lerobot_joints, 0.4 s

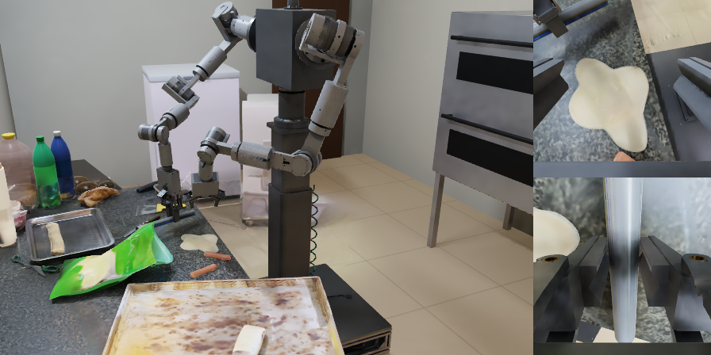R joints 145 -93 -135 -36 41 81 20, 497 -126 66, -5 -3 -100, 43 -90 1, 23. L joints 67 101 -66 -76 -40 74 60, 413 29 165, -13 -63 -76, -98 19 0, 74. Torso joints 224. Base. Camera 862 1677 890, -37 -86 -34, -92 39 0
{"right_j1.pos": 144.8, "right_j2.pos": -93.5, "right_j3.pos": -135.1, "right_j4.pos": -36.1, "right_j5.pos": 40.9, "right_j6.pos": 81.0, "right_j7.pos": 19.6, "right_grip.pos": 30, "left_j1.pos": 67.3, "left_j2.pos": 100.9, "left_j3.pos": -66.4, "left_j4.pos": -76.3, "left_j5.pos": -40.0, "left_j6.pos": 73.5, "left_j7.pos": 59.9, "left_grip.pos": 100, "t1.pos": 223.7, "forward.pos": 0.0, "left.pos": 0.0, "turn_left.pos": 0.0}

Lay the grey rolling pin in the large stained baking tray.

{"right_j1.pos": 143.9, "right_j2.pos": -92.0, "right_j3.pos": -134.9, "right_j4.pos": -41.8, "right_j5.pos": 40.4, "right_j6.pos": 83.1, "right_j7.pos": 21.6, "right_grip.pos": 0, "left_j1.pos": 67.3, "left_j2.pos": 100.9, "left_j3.pos": -66.4, "left_j4.pos": -76.3, "left_j5.pos": -40.0, "left_j6.pos": 73.5, "left_j7.pos": 59.9, "left_grip.pos": 100, "t1.pos": 223.7, "forward.pos": 0.0, "left.pos": 0.0, "turn_left.pos": 0.0}
